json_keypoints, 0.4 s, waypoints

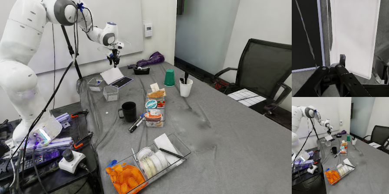R 510 497 139, -9 24 -97, -37 89 26, 49. Camera 247 -725 626, 34 75 -57, 89 -45 -6
{"arm": {"points": [520.8, 467.9, 254.9, 523.0, 466.2, 130.1, 497.6, 527.6, 147.7]}}

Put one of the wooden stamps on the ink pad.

{"arm": {"points": [559.9, 353.2, 287.0, 561.9, 311.2, 168.6, 564.3, 385.8, 165.7]}}
